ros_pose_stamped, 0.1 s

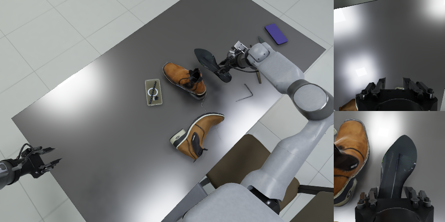R 567 -572 79, 50 16 -85, 36 -93 4, 57. L 499 256 327, 23 -46 -86, 97 1 25, 36. Camera 146 36 1104, 33 -22 -92, -56 -83 0
right_pose: {position: {x: 0.5672, y: -0.5721, z: 0.0786}, orientation: {x: -0.944, y: -0.183, z: -0.274, w: 0.033}}
right_gripper: {position: 0.0574}
left_pose: {position: {x: 0.4995, y: 0.2556, z: 0.3268}, orientation: {x: 0.700, y: 0.663, z: -0.078, w: 0.253}}
left_gripper: {position: 0.0363}

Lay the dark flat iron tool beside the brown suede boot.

right_pose: {position: {x: 0.5674, y: -0.5710, z: 0.0514}, orientation: {x: -0.944, y: -0.182, z: -0.274, w: 0.034}}
right_gripper: {position: 0.0161}
left_pose: {position: {x: 0.4996, y: 0.2557, z: 0.3267}, orientation: {x: 0.700, y: 0.663, z: -0.078, w: 0.253}}
left_gripper: {position: 0.0373}
